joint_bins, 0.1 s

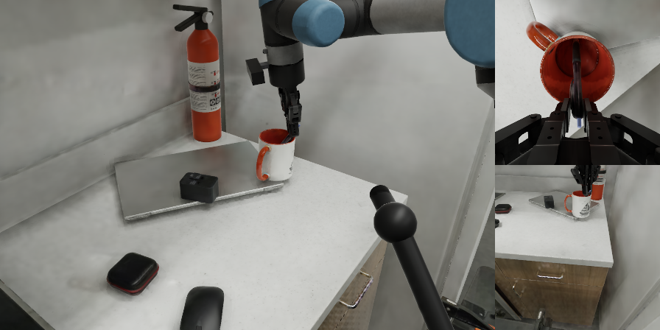R joints -205 -66 80 -102 -99 -71, 623 -181 141, -11 -11 -99, 72 -69 0, 14. Camera 165 543 549, 54 -67 -51, -78 -63 0

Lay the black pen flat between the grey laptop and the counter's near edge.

125 124 130 129 132 132 0
